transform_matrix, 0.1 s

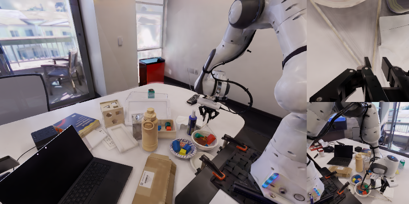R 416 -306 74, 1 8 -100, 99 16 2, 24. Camera 44 530 667, 65 -60 -48, -67 -74 1
matrix: -0.166 0.986 0.006 0.416 0.983 0.165 0.082 -0.306 0.080 0.019 -0.997 0.074; gripper: 0.024

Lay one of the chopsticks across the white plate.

matrix: -0.167 0.986 0.009 0.417 0.983 0.166 0.081 -0.305 0.078 0.022 -0.997 0.072
